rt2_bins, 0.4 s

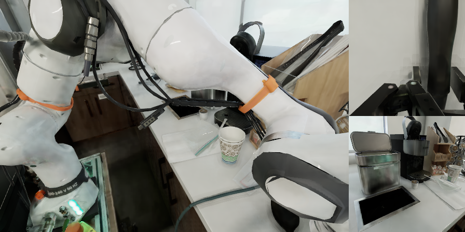R 449 -499 21, 0 0 -100, -79 61 0, 38. Camera 199 -516 487, 32 80 -50, 91 -41 -9

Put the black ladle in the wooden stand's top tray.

0 127 128 128 128 128 128 144
